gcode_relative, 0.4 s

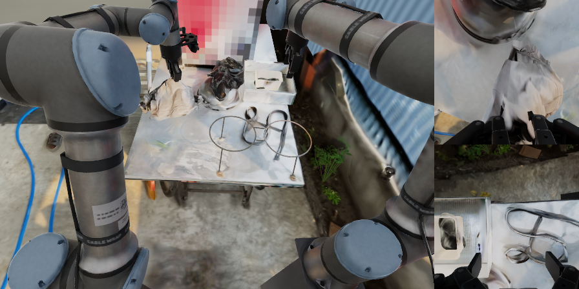R 637 -317 228, 0 0 -100, -99 12 0, 88. L 660 120 167, -1 0 -100, -93 -36 0, 28. Camera -118 6 753, 61 -5 -79, -5 -100 3

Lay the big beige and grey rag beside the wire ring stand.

T2 G91 G1 X-80.9 Y-17.9 Z-7.7 A0.2 B0.3 C18.7 S0.2
